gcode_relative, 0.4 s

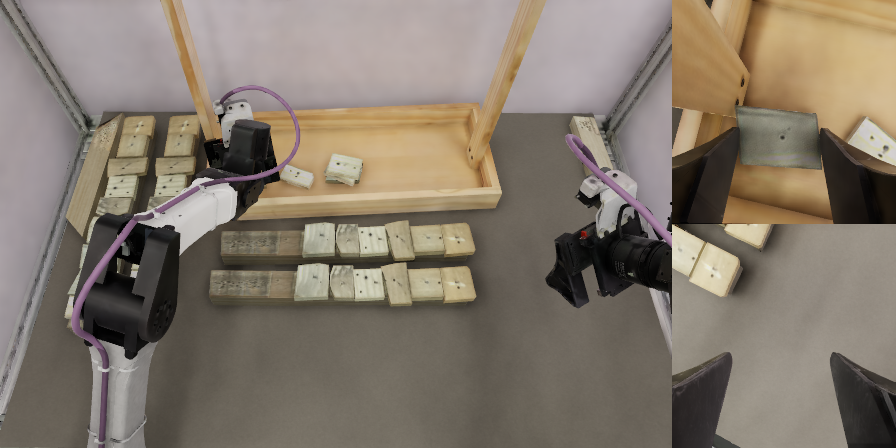R 312 -332 197, 60 35 -72, 51 -86 0, 80. L 587 196 54, 79 23 -57, 28 -96 0, 67. Camera -20 6 875, 51 1 -86, 1 -100 -1

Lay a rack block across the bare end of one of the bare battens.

T1 G91 G1 X0.0 Y0.0 Z0.0 A0.0 B0.0 C0.0 S80.0
T2 G91 G1 X-30.5 Y-7.0 Z60.6 A0.4 B-1.0 C-9.3 S26.0
